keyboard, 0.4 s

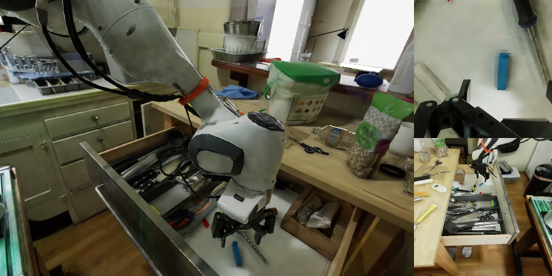R 112 477 332, -1 100 0, 99 1 13, 87. Camera 335, 3 47 88, 100 -6 0

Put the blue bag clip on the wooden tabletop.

> d2 f13 s1 x42
